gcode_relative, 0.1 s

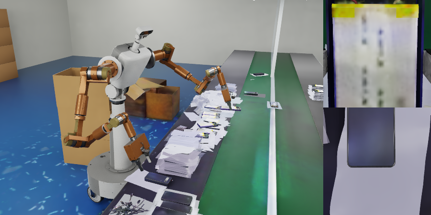R 612 -537 90, 42 4 -90, 9 -100 0, 84. L 828 233 214, 35 9 -93, 33 -94 3, 63. Base. Camera 1343 -1642 896, -47 82 -34, 87 50 0

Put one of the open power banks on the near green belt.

T2 G91 G1 X17.8 Y-2.6 Z-25.6 A-0.4 B-0.1 C-1.4 S46.0
